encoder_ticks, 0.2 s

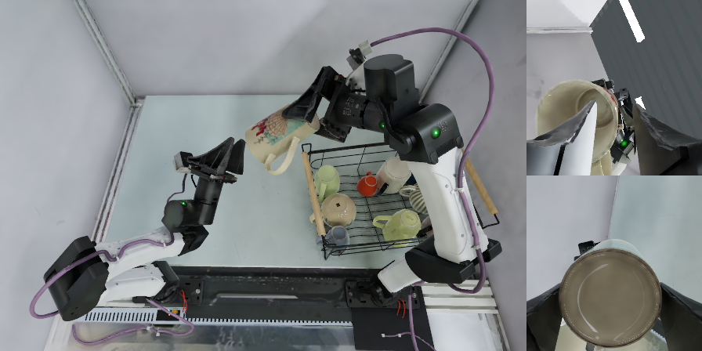R joints 33 88 129 -68 -15 50, 255 -57 463, 59 68 -43, 18 -63 -75, 79. L joints -49 65 25 77 -23 -95, 240 89 398, 78 -27 57, -37 54 76, 32. Camera -174 -3 966, 51 4 -86, 2 -100 -3
2425,3044,3515,1271,1880,2612,79,1494,2783,2331,2926,1781,972,32

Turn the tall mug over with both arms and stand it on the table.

2425,3044,3515,1271,1879,2612,60,1494,2783,2331,2926,1781,972,34
